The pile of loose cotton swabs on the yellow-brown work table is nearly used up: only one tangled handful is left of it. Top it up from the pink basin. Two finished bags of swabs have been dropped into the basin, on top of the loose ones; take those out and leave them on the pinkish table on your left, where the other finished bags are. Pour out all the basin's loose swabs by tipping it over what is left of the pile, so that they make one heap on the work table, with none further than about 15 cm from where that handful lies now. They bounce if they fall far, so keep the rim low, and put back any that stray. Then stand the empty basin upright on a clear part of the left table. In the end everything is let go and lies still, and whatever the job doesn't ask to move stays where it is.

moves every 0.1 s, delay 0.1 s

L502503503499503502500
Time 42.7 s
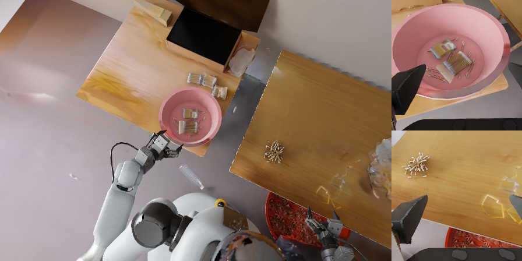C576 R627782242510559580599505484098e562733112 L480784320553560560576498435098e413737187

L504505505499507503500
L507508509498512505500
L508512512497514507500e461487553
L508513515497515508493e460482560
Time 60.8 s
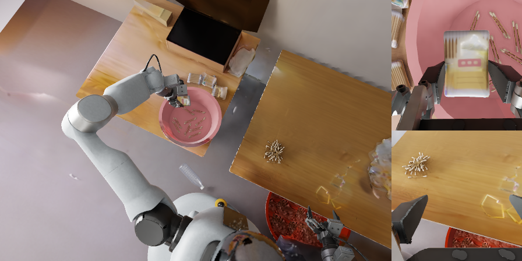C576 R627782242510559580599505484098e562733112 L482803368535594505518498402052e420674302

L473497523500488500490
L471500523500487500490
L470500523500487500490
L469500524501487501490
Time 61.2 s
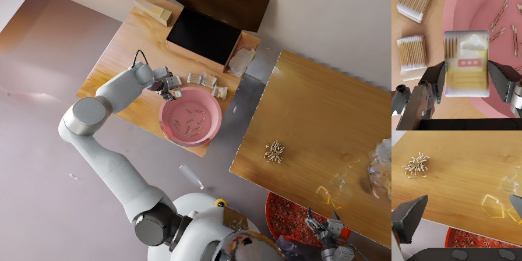C576 R627782242510559580599505484098e562733112 L471803377534593511535498406052e418676301

L470500524501487501490
L472506522500487500490
L472511522500488500490
L474520519500491501490
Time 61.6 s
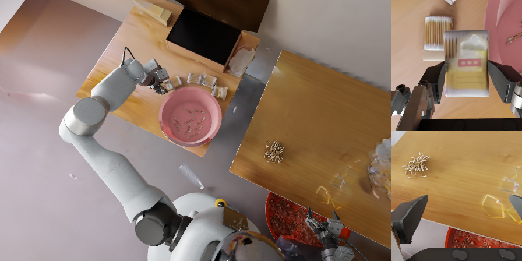C576 R627782242510559580599505484098e562733112 L459806387531593517552498415052e418680302

L479524517500493501490
L482529513500494500490e508521510
L484529511501496501490e508522509
L489518506
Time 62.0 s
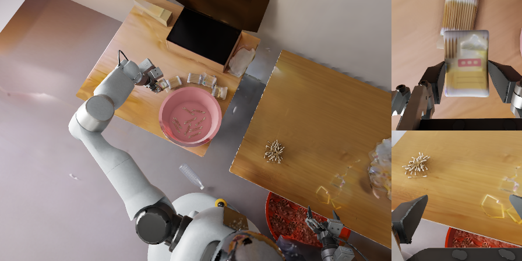C576 R627782242510559580599505484098e562733112 L453816391530594519558499418052e421686306

L495515505500498500490
L497517505
L495518502
L496510503
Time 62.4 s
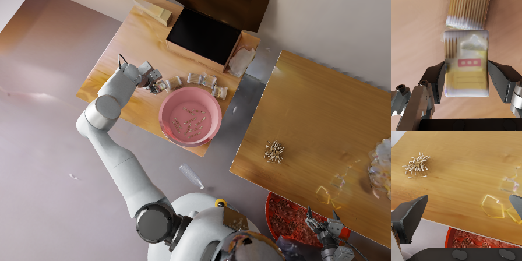C576 R627782242510559580599505484098e562733112 L451823393529594520559498419052e424691308

L498508502
L499509501
L499509500
L499506501
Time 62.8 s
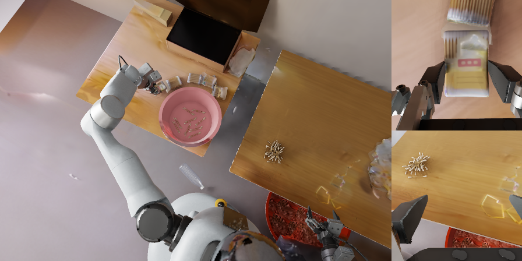C576 R627782242510559580599505484098e562733112 L451827393529594520559499419052e426694309

L500505501
L500506500
L500506500
L500505501
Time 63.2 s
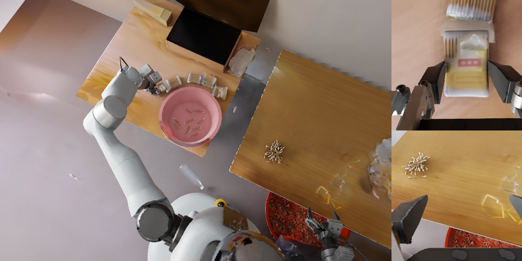C576 R627782242510559580599505484098e562733112 L451829393529594520559498419052e427696310

L499503501
L499502500500499500518
L499501500500499500518
L500501500500500500514
